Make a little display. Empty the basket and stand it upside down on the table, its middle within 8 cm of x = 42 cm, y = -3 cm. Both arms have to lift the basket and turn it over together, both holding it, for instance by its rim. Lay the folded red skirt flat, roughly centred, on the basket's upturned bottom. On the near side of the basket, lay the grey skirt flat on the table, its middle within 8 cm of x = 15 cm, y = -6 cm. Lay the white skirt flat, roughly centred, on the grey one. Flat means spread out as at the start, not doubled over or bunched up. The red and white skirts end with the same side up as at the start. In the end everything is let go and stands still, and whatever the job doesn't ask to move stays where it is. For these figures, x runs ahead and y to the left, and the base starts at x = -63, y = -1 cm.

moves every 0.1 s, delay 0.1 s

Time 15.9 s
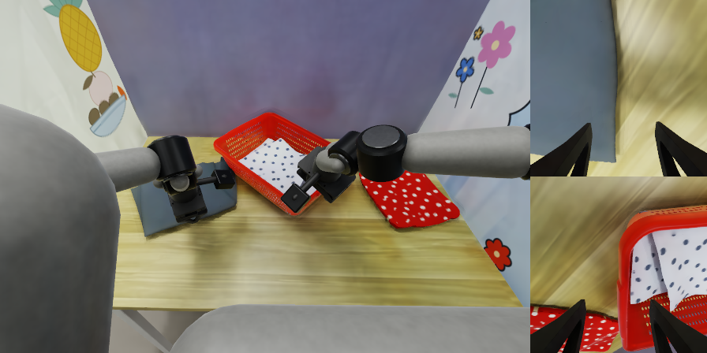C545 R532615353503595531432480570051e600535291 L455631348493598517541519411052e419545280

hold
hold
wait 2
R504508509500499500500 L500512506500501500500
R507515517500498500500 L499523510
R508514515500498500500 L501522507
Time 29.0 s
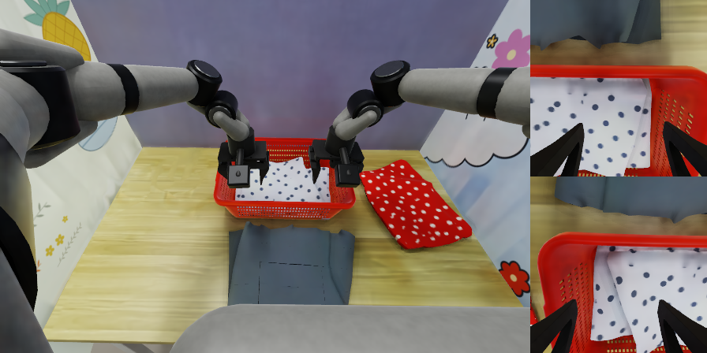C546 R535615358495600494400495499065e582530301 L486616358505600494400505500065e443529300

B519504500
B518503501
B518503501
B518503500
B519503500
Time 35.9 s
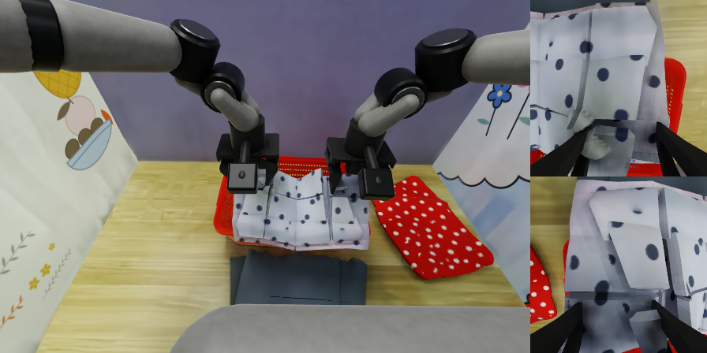C545 R539593328496600491400496503051e599508280 L494592331503600493400504505052e435505285

R500490482503501501490 L505494477
R500492475503501501490 L505497470
R498493466 L505498461
R500492483 L504496478
R500498485 L503502480e492500490
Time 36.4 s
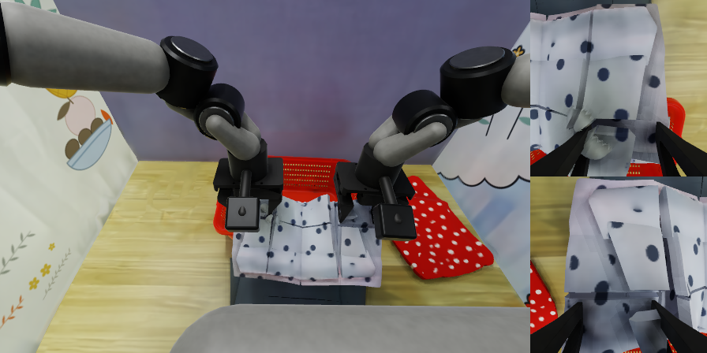C545 R540593313495599490400495505051e604505270 L495592317505600492400505505051e431502277

R500505479 L504509473e490503490
R498507472 L504512467
R499513482 L503519477
R500521490502501500490 L503526485
R499525490 L504528484
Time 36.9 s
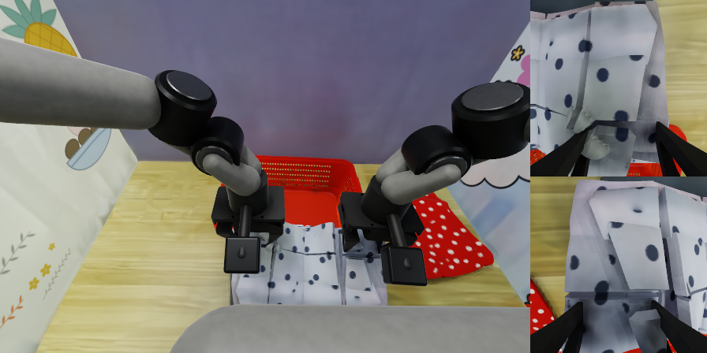C545 R541601304496600493400496506051e606506266 L495601307504600494400505503051e428504274

R497527493 L505530487
R497529499 L505532493
R498532501 L504535495
R499519503 L503522496
R499518504 L503521497
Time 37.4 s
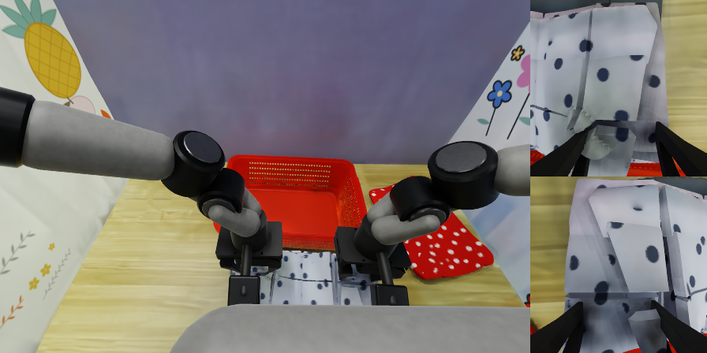C545 R541617299495599491400496506051e606514272 L495617303505600492400505504051e428512280

R500526506 L502528500
R501531505 L502532498
R501525502 L502527495
R500518505 L502520498
R500513506 L502516498
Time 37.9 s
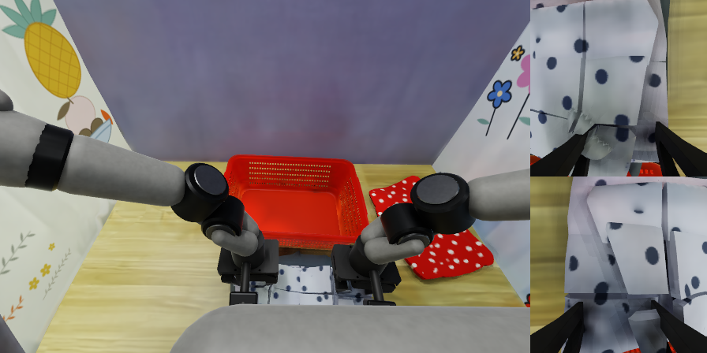C545 R542630300496600492400496506051e606521277 L494629304505600493400505504051e429519285

R499511505 L503513498
R499505505 L504508498
R499504504 L504506498
R500504504 L503506498
R500505503 L502508497
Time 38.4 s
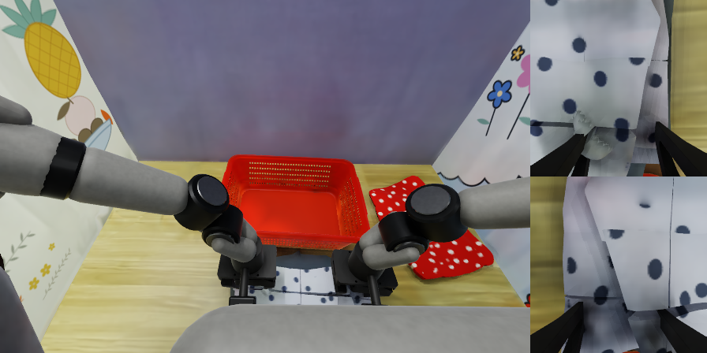C545 R543635301495600493400496506051e605524278 L493634304505600494400506504051e430523287

R500505503 L501508496
R501506502 L500509496
R501506501 L499509495
R501504501 L499507495
R501502500 L499506495e498507501
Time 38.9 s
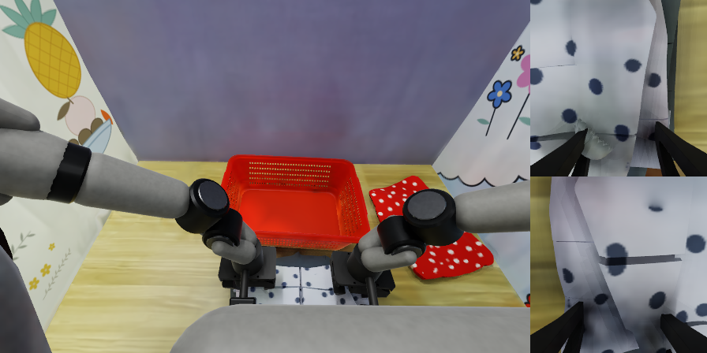C545 R543637301494600494400495506051e605526279 L494636305506600494400507504051e430524287

L499505495
L500504494
L500503495
L500503495
L500503495
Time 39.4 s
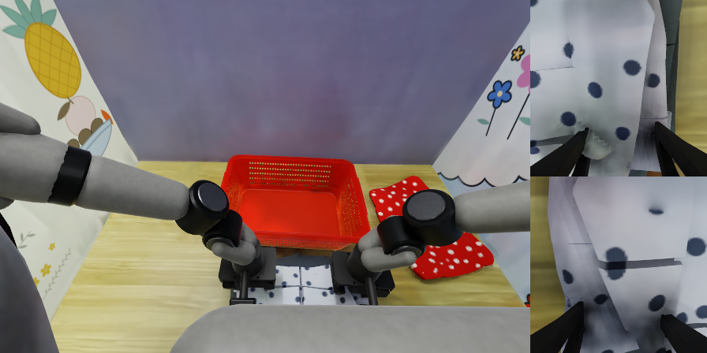C545 R543637301494600494400495506051e605526279 L494637304507600494400507504050e430525287

L500502495
L500502496
L500502496
L500502496
L500502496
R498490500 L503491497
R495479500 L506481497
R493468503 L506471500
R491462507 L509464503
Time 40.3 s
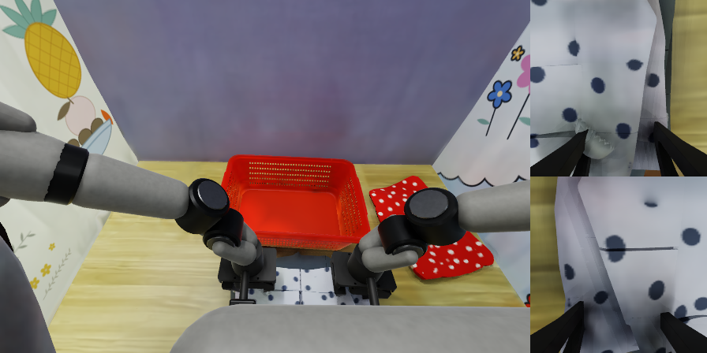C545 R542633299496600492400497506051e606523277 L493633303504600492400504505049e429522286

R492458510 L510460507
R491455511502499502490 L510458507
R490454510502498502490 L510457506
R490454508502498502490 L511457505
R490469507502498503490 L510472502500502498490
